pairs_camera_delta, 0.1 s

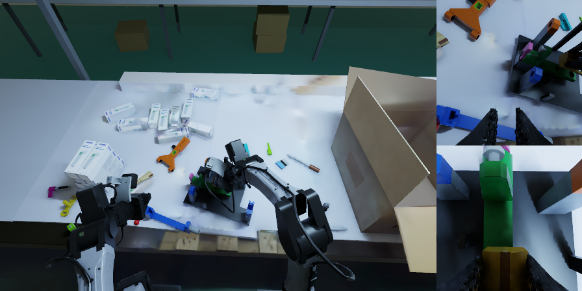R -4 141 880, -50 34 79, 36 -76 55, 30. L -229 163 708, 33 -18 93, 93 -9 -35, 17. Camera 872, -1 -62 -78

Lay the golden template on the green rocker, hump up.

R: position x=+2 y=+7 z=+1 rotation rx=-0.3 ry=+0.6 rz=-0.9 grip=-30 | L: position x=+0 y=+0 z=+0 rotation rx=+0.0 ry=+0.1 rz=+0.0 grip=+1
